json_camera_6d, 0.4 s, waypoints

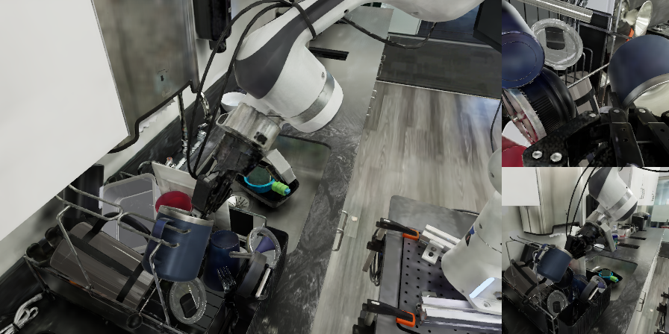R -98 98 574, -52 85 -4, -20 -16 -97, 7. Camera 705, 0 -77 -63
{"arm": {"position": [-0.098, 0.098, 0.574], "rotation": [0.829, 0.498, -0.256, -0.200, -0.164, -0.966], "gripper": 0.007}}

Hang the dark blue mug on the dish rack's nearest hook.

{"arm": {"position": [-0.100, 0.097, 0.571], "rotation": [0.830, 0.498, -0.253, -0.195, -0.166, -0.967], "gripper": 0.000}}
